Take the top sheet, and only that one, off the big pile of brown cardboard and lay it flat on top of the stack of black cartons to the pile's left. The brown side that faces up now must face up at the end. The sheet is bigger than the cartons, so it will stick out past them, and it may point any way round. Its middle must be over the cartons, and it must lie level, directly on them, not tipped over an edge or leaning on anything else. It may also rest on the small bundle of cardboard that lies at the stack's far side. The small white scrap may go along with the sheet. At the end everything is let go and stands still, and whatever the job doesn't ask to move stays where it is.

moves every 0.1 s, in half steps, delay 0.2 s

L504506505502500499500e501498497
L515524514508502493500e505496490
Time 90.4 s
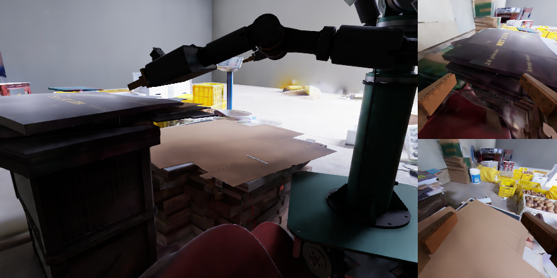C517 R546497590412535532533496594072e683484542 L463509392413536533536500593072e599493342

L529548530518506485500e507492478
L546568541525508481500e510486467
L563586546531508474500e513482457
L582598548535508467500e511478452
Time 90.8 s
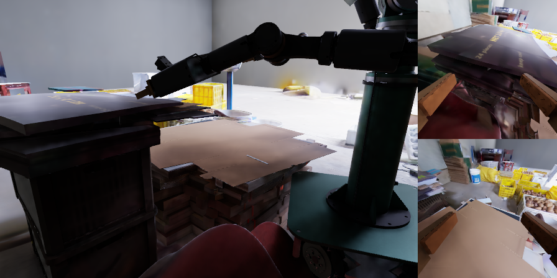C517 R546497590412535532533496594072e683484542 L469517399418538542539484591072e600492338

L597604543535506460500e512476449
L612608535536504456500e510474448
L620604524535504454500e510472448
L625598512532500451500e506470449
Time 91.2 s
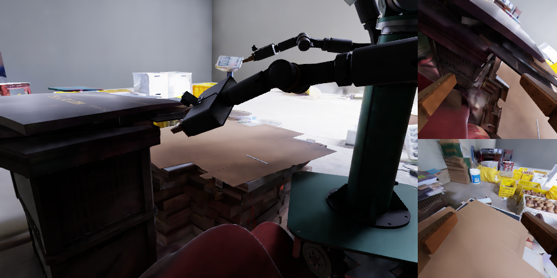C517 R547497590412535532533496594072e683484542 L489539410433545559533447578072e601487327

L623586500528498452500e505472454
L614574492524498458500e505474460
L595558488517496464500e505478471
L574544487511496471500e503484478
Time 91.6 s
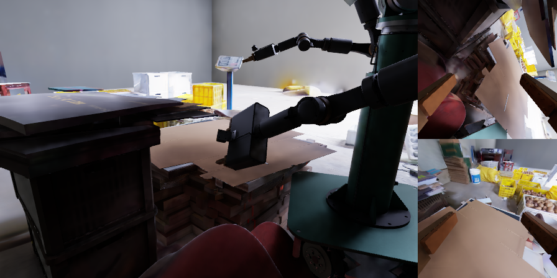C517 R547497590412535532533496594072e683484542 L514557412450551570510423563072e601482317

L543524489507498483500e502490487
L515508495e503496497
L503502497
hold
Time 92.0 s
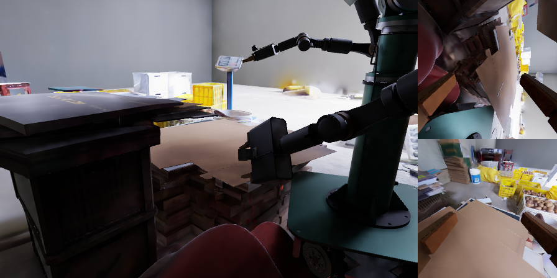C517 R547497590412535532533496594072e683484542 L525563411457553573498418558072e601480313

hold
hold
hold
hold
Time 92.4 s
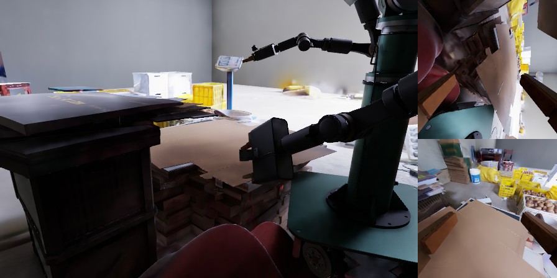C517 R547497590412535532533496594072e683484542 L525563411457553573498419558072e600480313

hold
L499510509501504497500
L495518517503508497500
L491518518505510496500
L493518517505510496500
L494514515504508499500
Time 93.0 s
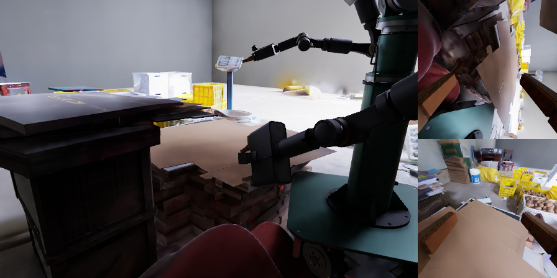C517 R547497590412535532533496594072e683484542 L525567413461553576498417556072e595481312

L494514515503508497500
L493518517504510494500
L491520518505510496500
L492520520505510496500
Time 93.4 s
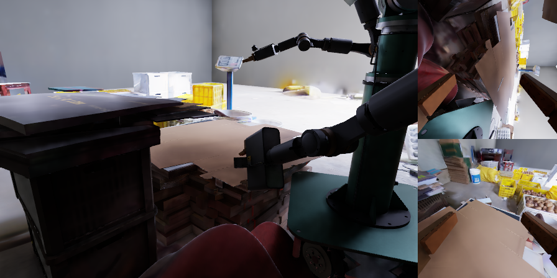C517 R547497590412535532533496594072e683484542 L524570416469551580499416554072e584484311

L492514513503508497500
L492514513504508499500
L493518517505510496500
L491518518505510496500
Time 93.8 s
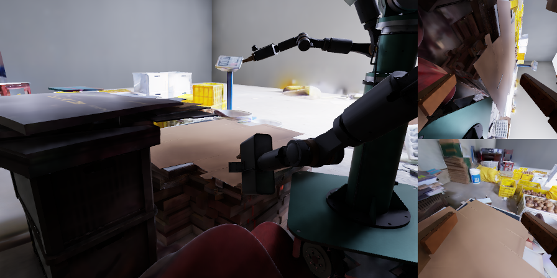C517 R547497590412535532533496594072e683484542 L523574420475549584500414551072e573487311

L491518518505510496500
L493514515503508497500
L491514516504508499500
L493518517505510496500
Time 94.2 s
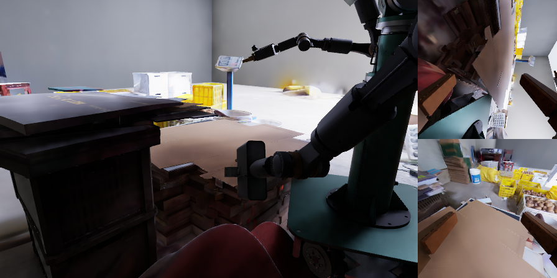C517 R547497590412535532533496594072e683484542 L522578423483547587501412548072e562489314

L491520518505510496500
L490518520505510496500
L491514516503508497500
L493514515504508499500
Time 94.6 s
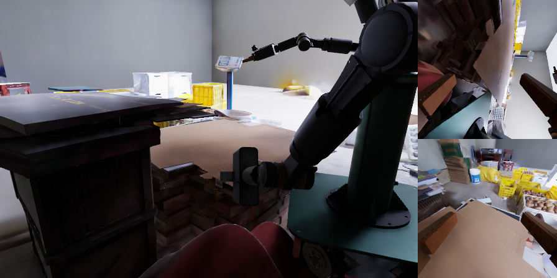C517 R547497590412535532533496594072e683484542 L521582426491544589501410544072e552491318

L493518517505510496500
L492518520505510496500
L490518520505510496500
L493514517503508497500
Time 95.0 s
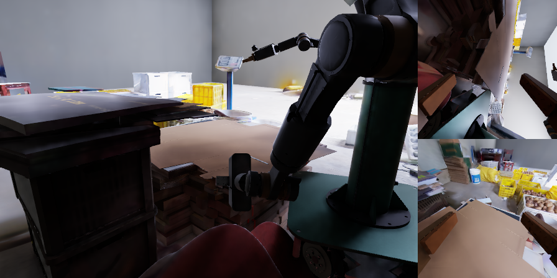C517 R547497590412535532533496594072e683484542 L520586429498541591501409541072e544493325

L493512517504502499500e509516537
L499516522506500500500e519522544
L498516526506498500500
L502518525504500501500
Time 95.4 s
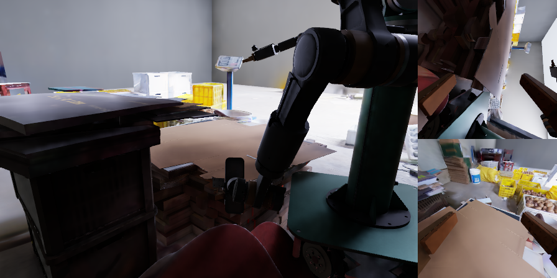C517 R547497590412535532533496594072e683484542 L519590433502538593501407538072e541495334

L500512523504500501500
L498508524
L499506528503500501500
L500504530
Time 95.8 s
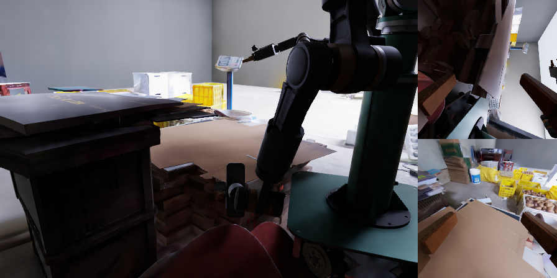C517 R547497590412535532533496594072e683484542 L520593438502535594501406535072e542498343

L501504527504500499500
L501502527e504506537
L499502528
L498486513506500500482
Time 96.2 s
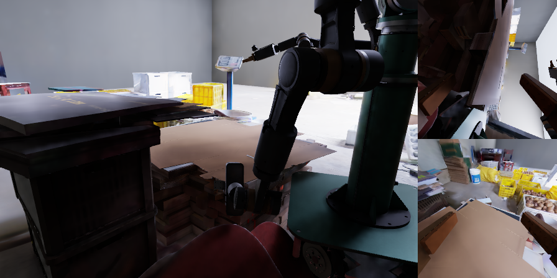C517 R547497590412535532533496594072e683484542 L520594444503533594501406533072e541499350

L499474498511500501482
L499476492511500501470
L501476491508500499477
L500474494510500499467
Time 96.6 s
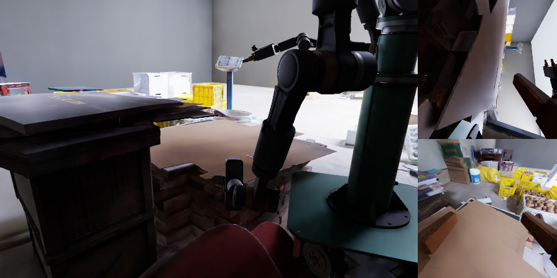C517 R547497590412535532533496594072e683484542 L520588446503526597502403526048e542500352

L500474494513500500477
L499476496511500501471
L499474498509500501481
L499476498508500499491
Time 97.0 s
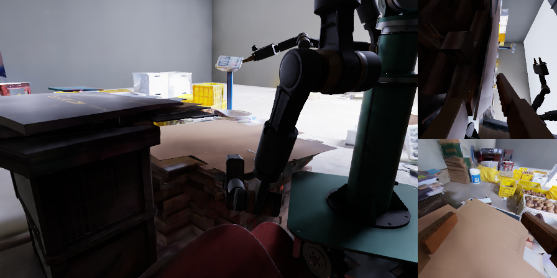C517 R547497590412535532533496594072e683484542 L520583444503518598501402518009e542499350

L502474499508500499495
L500476500508500499500
L499476498510500499500
L500474500513500500500
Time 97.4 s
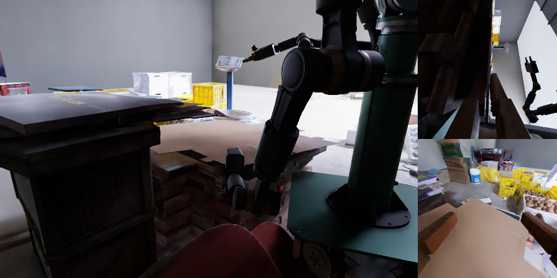C517 R547497590412535532533496594072e683484542 L520577445503511599501401511003e542499349

L500474500513500500500
L500474500511500501500
L499472503508500499498
L508480510506502500498
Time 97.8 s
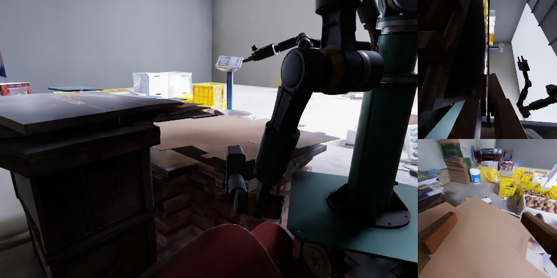C517 R547497590412535532533496594072e683484542 L520573443503504600501400504002e542499349

L517488518504506501498
L513494513
L513494513502506499498
L517492518502510499498
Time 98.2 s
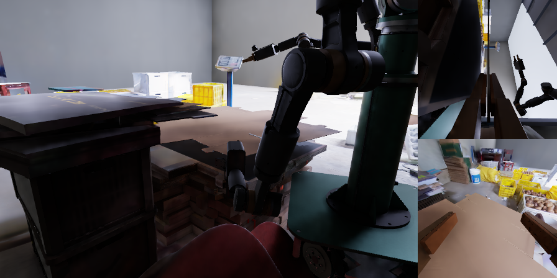C517 R547497590412535532533496594072e683484542 L522570446505501600501400501002e542499349

L511492513500506500498
L511492513500508500498
L518492515500512500498
L511494513500508500498
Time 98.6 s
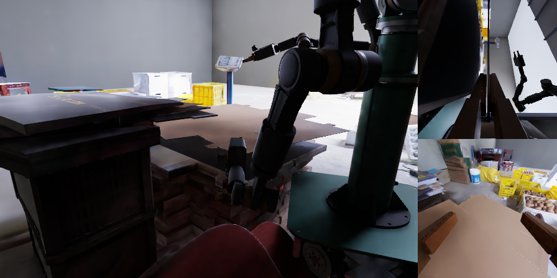C517 R547497590412535532533496594072e683484542 L525568449511500599500400500002e541499350

L511492513502508499498e502502512
L517492518500512500498e499502515
L512494515500508500498
L508492512502506499498
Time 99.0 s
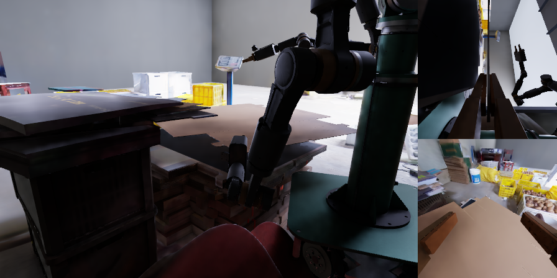C517 R547497590412535532533496594072e683484542 L529567452520501598500400501002e540499352

L513492514500510500498
L513492514500510500498
L510492511500506500498
L508494512500506500498
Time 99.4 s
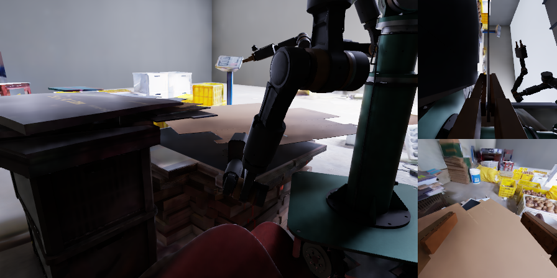C517 R547497590412535532533496594072e683484542 L531566454525500597500400500002e538499353

L510494511502506499498
L508496510500504500498
L504496505
L506496504500502500498e511504507
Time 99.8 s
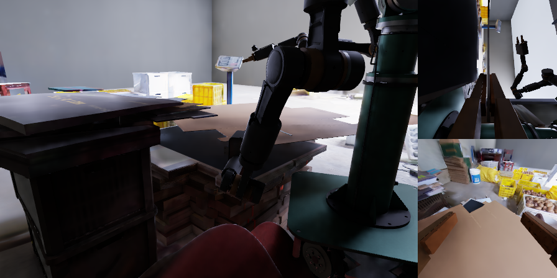C517 R547497590412535532533496594072e683484542 L533565457529500596500400500002e538499355

L506496506502504499498e510504511
L505496509
L507496508
L506496506500502500498
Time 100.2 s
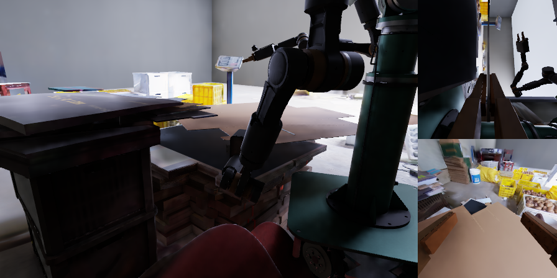C517 R547497590412535532533496594072e683484542 L535564458532500595500400500002e538499356

L506498504
L504498505
L501498504
L504486505500502500498
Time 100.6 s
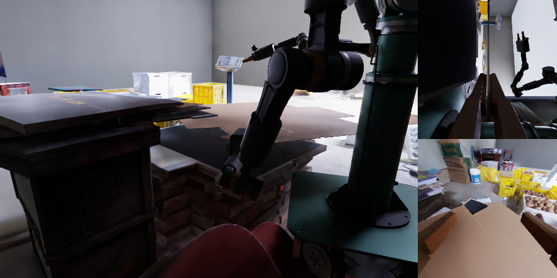C517 R547497590412535532533496594072e683484542 L535564459532500595501400500002e539499356

L506476506
L504484501
L502496499
hold
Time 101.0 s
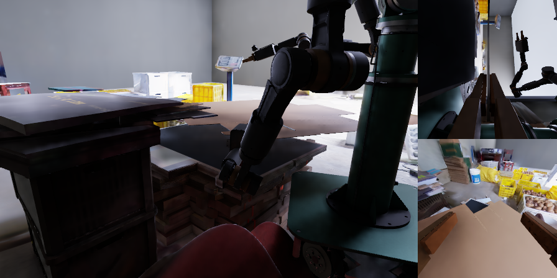C517 R547497590412535532533496594072e683484542 L535560461532499595500400499002e539499353

hold
hold
hold
hold
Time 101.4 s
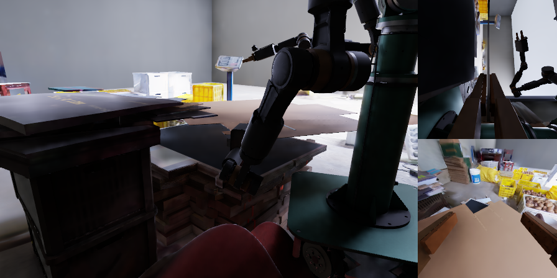C517 R547497590412535532533496594072e683484542 L535561460532500595501400500002e539499353

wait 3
L502500499e500500500
L510498499e506500492
L520496495501498504498e516502480
L529494492502496506498e529504467
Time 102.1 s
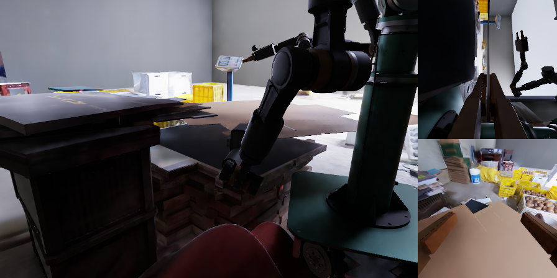C517 R547497590412535532533496594072e683484542 L536560460532500595501400500002e541499351

L537490491501494504498e538502457
L545482491499492504498e544500449
L550474487499492504498e551496440
L557468482501492502498e555492439
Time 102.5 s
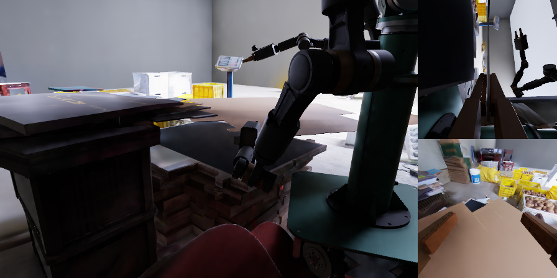C517 R547497590412535532533496594072e683484542 L543557460528500596505400499002e548499344

L557458482501490502498e556488434
L556448478500490500498e557482432
L556438478499490498498e557476432
L554430477499488498498e555472432
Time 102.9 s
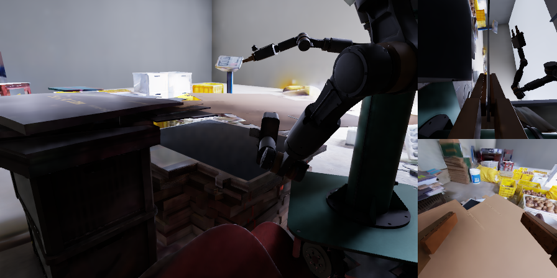C517 R547497590412535532533496594072e683484542 L554548457521500598507400499002e559497330

L549424477501488496498e551468434
L544424474500490494498e548464437
L536418475498490494498e545462440
L527422474498492494498e538460445
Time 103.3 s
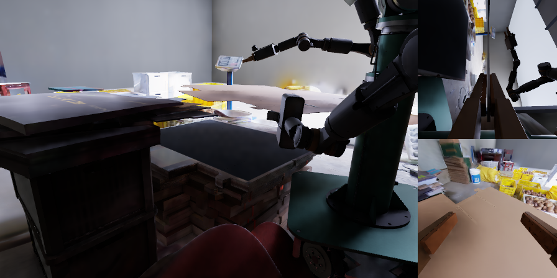C517 R547497590412535532533496594072e683484542 L564532452512500599505400500002e570490316

L523426475497492492498e532462451
L514432478497492492498e526464459
L511440482497494492498e522468465
L507454485498496494498e516474473
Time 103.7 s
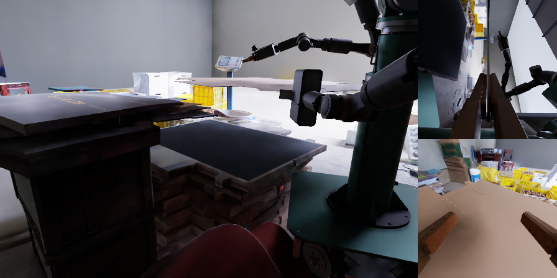C517 R547497590412535532533496594072e683484542 L568516447505502600500400502002e577483306

L504466488501498496498e511480482
L502480493e507488489
L501492497e502494495
hold
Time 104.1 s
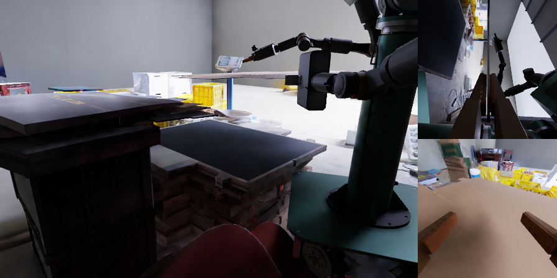C517 R547497590412535532533496594072e683484542 L569508445503502600497400502002e580479301

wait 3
L494502500500498500498e504498501
L474506498500494500498e510500503
L447510495501490502498e513502506
L422514489501484504498e516504509
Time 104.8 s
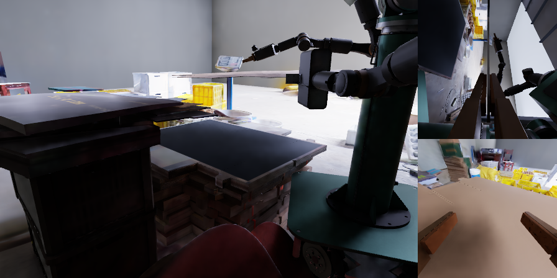C517 R547497590412535532533496594072e683484542 L567509444502503600497400503002e581479301

L402520481499480504498e521504512
L389520473501478504498e525506517
L374518459502474506498e529506522
L369516446502470506498e534506524
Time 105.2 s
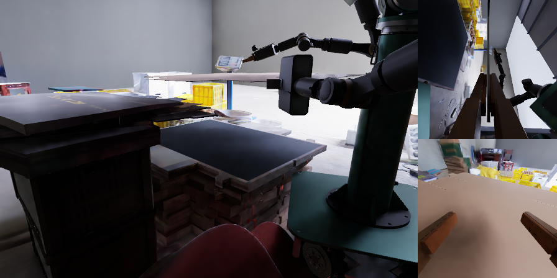C517 R547497590412535532533496594072e683484542 L547512440488501599499400501002e585479304

L366514430502470506498e537506527
L368512412501470504498e538506531
L378510398501468504498e540504531
L391508386503468501498e542504534
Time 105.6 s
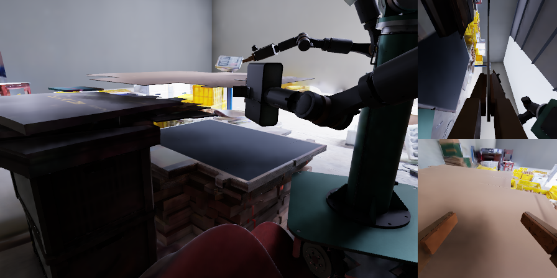C517 R547497590412535532533496594072e683484542 L518515426466499594503400500002e592481310

L408506382502470499498e540502537
L423502376500470500498e540502537
L440500375500472500498e538500536
L456500380501474497498e533500535
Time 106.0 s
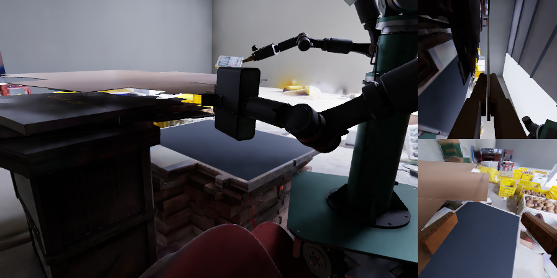C517 R547497590412535532533496594072e683484542 L497515400446497584504400499002e601481317

L470498388501478497498e528500533
L482498405501482497498e525500529
L490498421499484498498e521498524
L496498444500488500498e517498518
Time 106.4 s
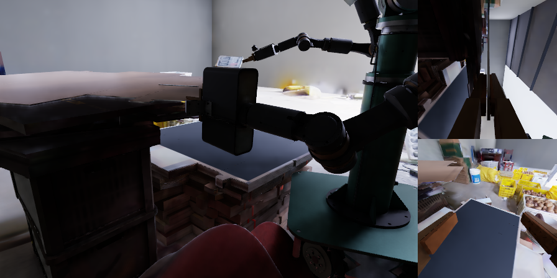C517 R547497590412535532533496594072e683484542 L490515376432498574502400498002e607481323

L500500468500492500498e510500511
L501500489e504500505
hold
hold
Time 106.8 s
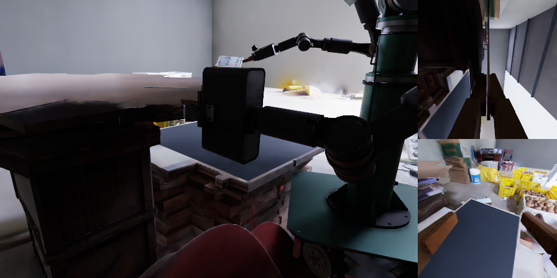C517 R547497590412535532533496594072e683484542 L489515368428498569502400499002e609481326

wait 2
L499522498e491508503
L500564500e474522511
L499570503e472524516
L498534501e486512509
L498506501
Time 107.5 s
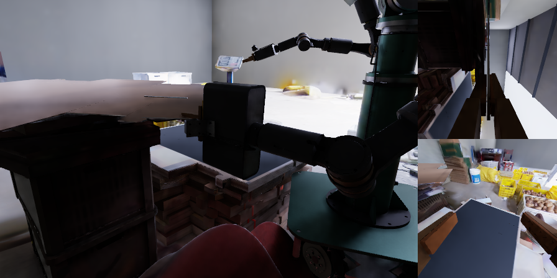C517 R547497590412535532533496594072e683484542 L490525367428498569502400499002e607483328

hold
hold
hold
L500500500498500501523
L500500500499500498523
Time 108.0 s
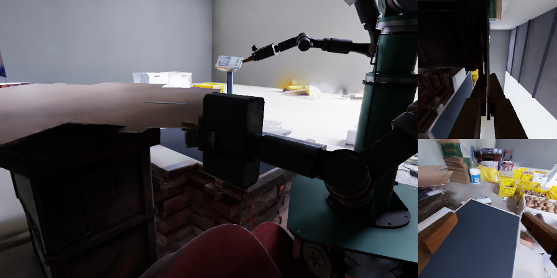C517 R547497590412535532533496594072e683484542 L489526367428498569502400499002e606484329

L501500497501500497540
L505500496500500500534
L511500490500500500540
L519500481500500500529
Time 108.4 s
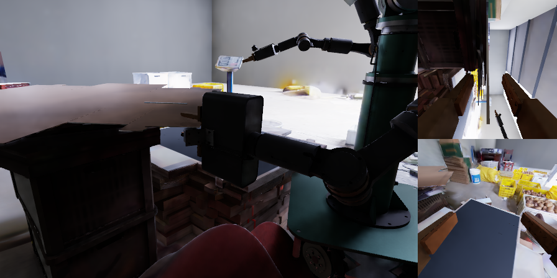C517 R547497590412535532533496594072e683484542 L489525368428497569502400499043e606484328

L521502480499500498517
L519502481499500498506
L519500483
L519498481
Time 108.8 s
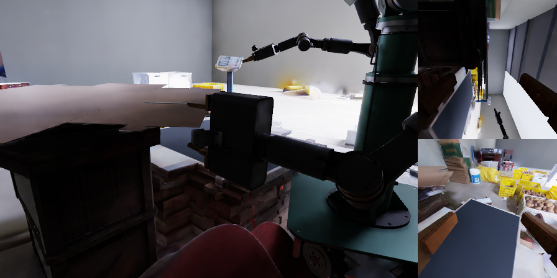C517 R547497590412535532533496594072e683484542 L493525365428497569502400498072e608482328

L521498480
L521498480
L521498480
L519498483
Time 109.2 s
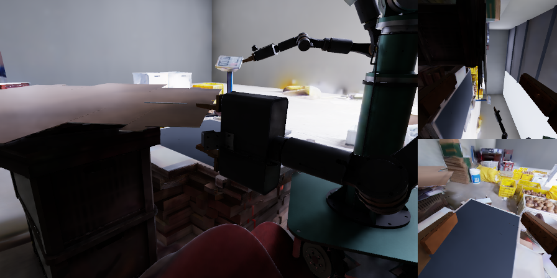C517 R547497590412535532533496594072e683484542 L498524361428497569502400498072e610480327

L511500490
L509494490
L514488485
L518486483
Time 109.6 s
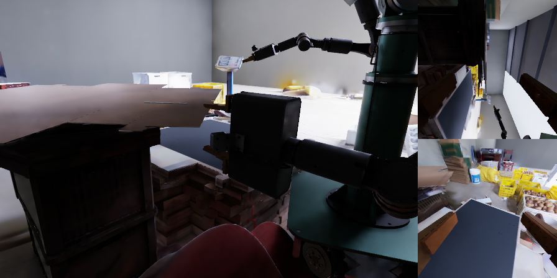C517 R547497590412535532533496594072e683484542 L501524358428497569502400498072e612478325

L516488486
L511482490
L508476493
L506474494
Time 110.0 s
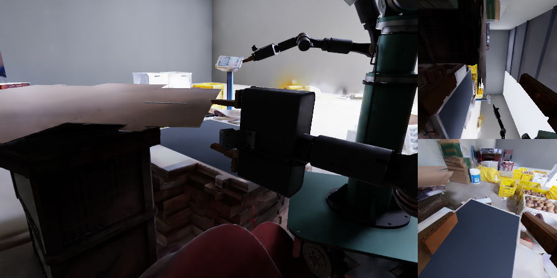C517 R547497590412535532533496594072e683484542 L504521355428497569502400498072e615476324

L505478496
L503490497
hold
hold
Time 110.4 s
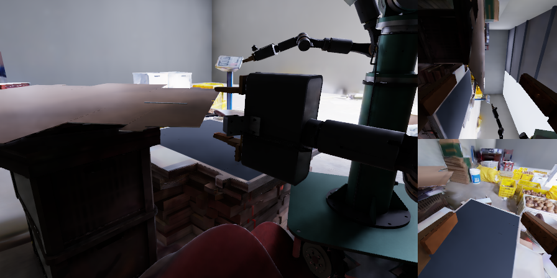C517 R547497590412535532533496594072e683484542 L505516354428497569502400498072e617473323

hold
hold
hold
hold
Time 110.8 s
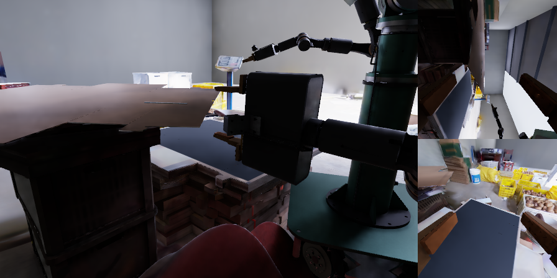C517 R547497590412535532533496594072e683484542 L505516354428497569502400498072e617473323

hold
hold
hold
hold
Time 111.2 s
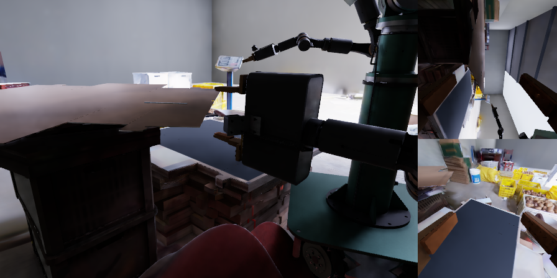C517 R547497590412535532533496594072e683484542 L505516354428497569502400498072e617473323

hold
hold
hold
hold
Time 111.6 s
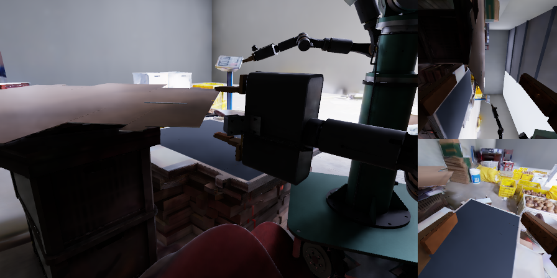C517 R547497590412535532533496594072e683484542 L505516354428497569502400498072e617473323

done
